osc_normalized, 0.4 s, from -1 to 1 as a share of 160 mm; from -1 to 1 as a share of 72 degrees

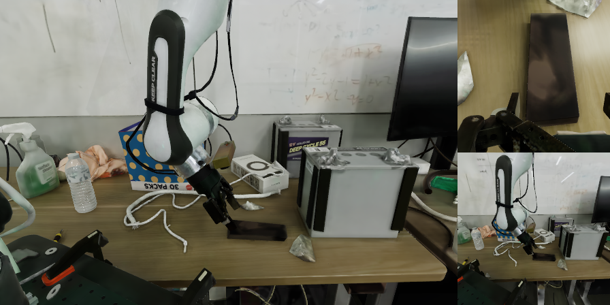R 481 -30 47, 18 -55 -82, -95 -32 0, 89. Camera -3 -250 425, 84 42 -34, 44 -90 -1

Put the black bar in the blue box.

[0.004, -0.004, -0.022, 0.000, 0.000, 0.000, -1.00]
